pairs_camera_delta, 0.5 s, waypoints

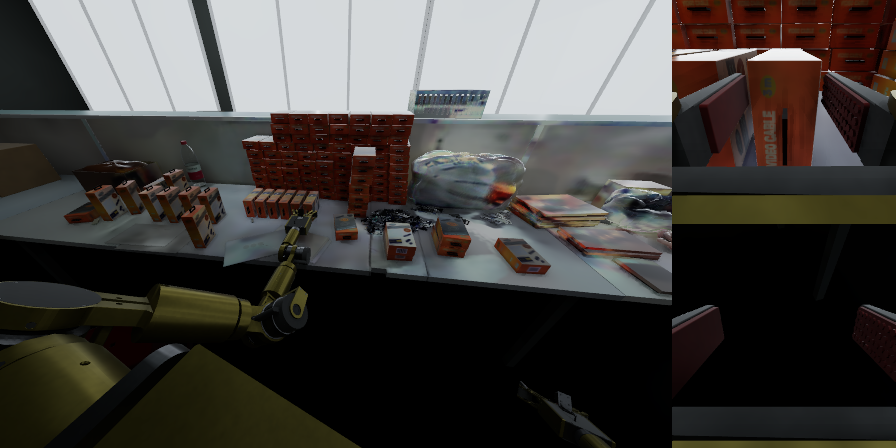R 634 528 664, 33 20 92, 90 24 -38, 83. L -141 -78 1054, 14 -54 83, 99 6 -13, 53. Base. Head 25 33. Camera 587, -1 -84 -55

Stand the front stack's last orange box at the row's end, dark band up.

L: position x=-8 y=+2 z=-83 rotation rx=+0.2 ry=-0.2 rz=+0.5 grip=-15 | base forward=+0 left=+0 turn_left=+0.2 | head pan=-0.1 tilt=+0.0
